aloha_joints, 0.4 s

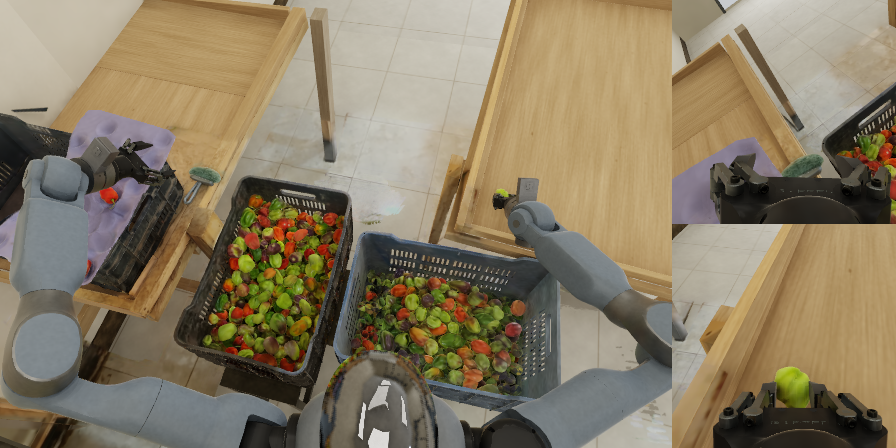R joints -151 -30 107 86 113 -24 33, 686 -376 48, 69 -5 -72, -8 -100 0, 32. L joints 80 38 -32 -63 -80 5 52, 626 532 340, 69 -23 -69, -63 -66 -41, 85. Camera -5 1 1161, 47 9 -88, 4 -100 -8
[1.403, 0.669, -0.562, -1.106, -1.388, 0.093, 0.908, 0.82, -2.635, -0.528, 1.860, 1.505, 1.980, -0.421, 0.572, 0.31]

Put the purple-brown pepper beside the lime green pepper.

[1.469, 0.551, -0.426, -0.712, -1.694, 0.413, 0.968, 0.83, -2.635, -0.528, 1.860, 1.505, 1.980, -0.421, 0.572, 0.26]
